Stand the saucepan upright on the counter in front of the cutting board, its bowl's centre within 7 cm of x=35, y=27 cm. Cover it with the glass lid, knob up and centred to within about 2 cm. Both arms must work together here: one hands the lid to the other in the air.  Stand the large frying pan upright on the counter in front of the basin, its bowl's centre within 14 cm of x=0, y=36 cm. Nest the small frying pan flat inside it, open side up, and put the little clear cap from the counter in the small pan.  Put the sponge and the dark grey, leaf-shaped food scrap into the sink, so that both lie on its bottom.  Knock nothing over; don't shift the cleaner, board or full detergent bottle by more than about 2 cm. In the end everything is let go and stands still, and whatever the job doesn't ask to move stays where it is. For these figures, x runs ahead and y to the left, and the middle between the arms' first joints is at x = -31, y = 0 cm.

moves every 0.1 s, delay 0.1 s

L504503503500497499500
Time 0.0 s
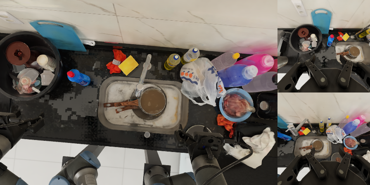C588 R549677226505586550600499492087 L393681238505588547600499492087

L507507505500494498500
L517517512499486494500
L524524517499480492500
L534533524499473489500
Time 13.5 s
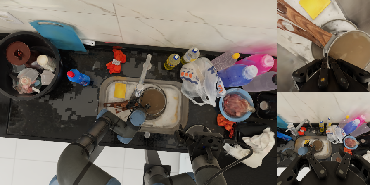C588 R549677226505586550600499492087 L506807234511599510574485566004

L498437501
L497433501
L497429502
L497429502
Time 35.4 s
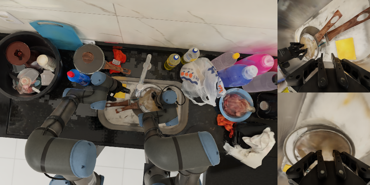C588 R526825247482598490551500414035 L481808263543588482418547532031

L509521494501503499500
L504508498
L502503498
hold
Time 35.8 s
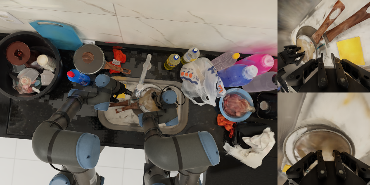C588 R526825247482598489551500414035 L483813262543588481419547535031

hold
hold
hold
R500500501500500500517 L504502497
R500499501500500500517 L506505495
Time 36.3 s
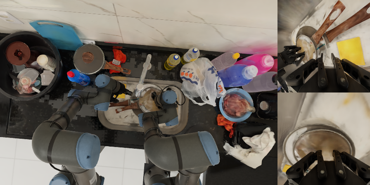C588 R526825247482598489551500414035 L483813262543588481419547535031

R500499500500500500517 L511513492
R500499499500500500512 L513519490
R500493500 L513522491
R500486501 L510520493
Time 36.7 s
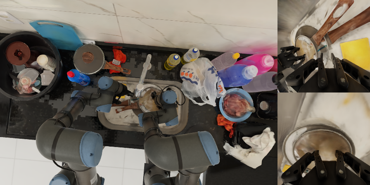C588 R526825247482598489551500414052 L487818259543588482419547535031

R500471502500503500500 L507517496
R500461502500507501500 L507514497
R499457507501517502485 L505512498
R498461509502524503485 L505511498
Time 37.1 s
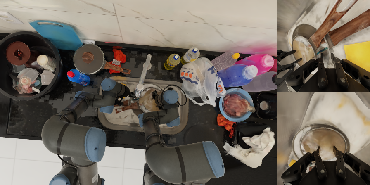C588 R526813248481598491544501410052 L490824257543588481419547535031

R497467514503534503485 L503507499500500500469
R497470516504538504500 L502503499500500500469
R498474518504541504500 L500500500500500500470
R500475518503541504500 L500500500500500500486
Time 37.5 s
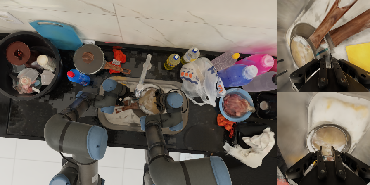C588 R525802253476597506499506400037 L491825257543588481419547535003

R504476520503541504500
R507477522503542504500
R510480524504541504500
R513481525504541504500
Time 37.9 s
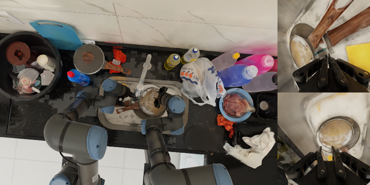C588 R527794260478595520454508411037 L491825257543588481419547535003

R514482525504541504500
R515482526504542505500
R515482526504541505500
R516482527504541504500
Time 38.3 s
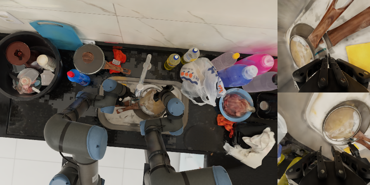C588 R533788270489593536412507453037 L490825257543588481419547535003

R516481526503541504500
R516482526503541504500
R517483525504538504500
R518485524504535503500
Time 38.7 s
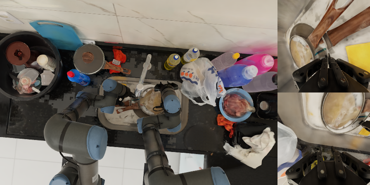C588 R539781280505591541400504503037 L490825257543588482419547535003

R520488521503528503500
R522491520502523502500
R519495514501514502500
R514497510500509501500
